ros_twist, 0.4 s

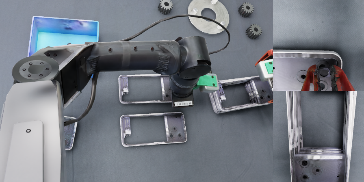R 373 -263 109, -2 19 -98, 100 9 0, 93. L 377 -46 23, 1 -18 -98, -100 2 -1, 11. Camera 163 197 696, 31 -19 -93, -9 -98 17

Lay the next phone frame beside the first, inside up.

right_twist: {linear: {x: 0.000, y: 0.000, z: 0.000}, angular: {x: 0.00, y: 0.00, z: 0.00}}
right_gripper: {position: 0.094}
left_twist: {linear: {x: 0.000, y: 0.000, z: 0.000}, angular: {x: 0.00, y: 0.00, z: 0.00}}
left_gripper: {position: 0.024}
